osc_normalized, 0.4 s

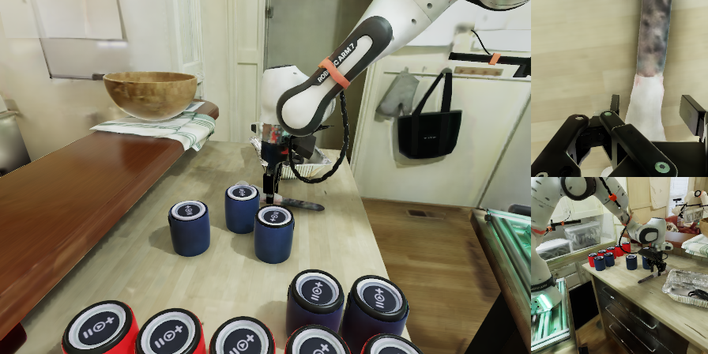R 654 -19 24, -1 2 -100, -22 97 2, 57. Camera 372 624 440, 38 -80 -45, -89 -45 4

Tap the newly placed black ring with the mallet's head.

[-0.003, 0.001, -0.029, 0.000, 0.000, 0.000, -0.31]
